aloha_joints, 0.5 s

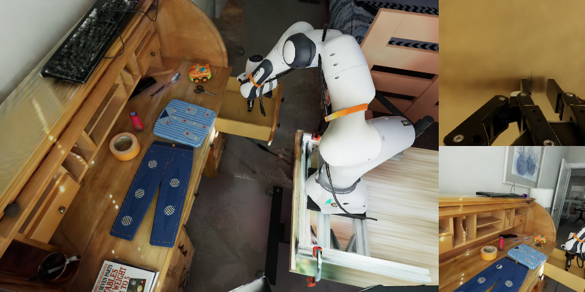R joints -64 63 7 -95 -15 157 -55, 343 -516 -7, -1 1 -100, -14 99 1, 27. Camera 315 458 1109, 11 -52 -85, -98 -20 0
[-1.110, 1.103, 0.125, -1.656, -0.264, 2.748, -0.957, 0.30]

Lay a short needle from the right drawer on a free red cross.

[-1.112, 1.125, 0.128, -1.632, -0.273, 2.754, -0.984, 0.31]
